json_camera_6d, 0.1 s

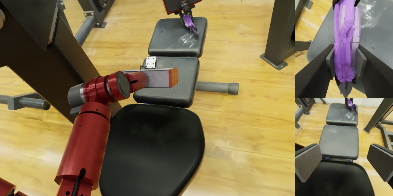R 34 -72 712, 32 -18 93, 94 0 -33, 78. L 173 -333 993, 35 76 55, -93 35 10, 26. Camera 689, -27 -55 -79
{"right": {"position": [0.034, -0.072, 0.712], "rotation": [-0.056, -0.984, -0.168, 0.944, 0.002, -0.329], "gripper": 0.078}, "left": {"position": [0.173, -0.333, 0.993], "rotation": [0.117, 0.551, -0.826, -0.930, 0.352, 0.103], "gripper": 0.026}}

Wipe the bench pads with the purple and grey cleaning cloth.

{"right": {"position": [0.034, -0.072, 0.712], "rotation": [-0.056, -0.984, -0.169, 0.944, 0.003, -0.330], "gripper": 0.078}, "left": {"position": [0.160, -0.334, 1.001], "rotation": [0.124, 0.553, -0.824, -0.932, 0.351, 0.095], "gripper": 0.000}}
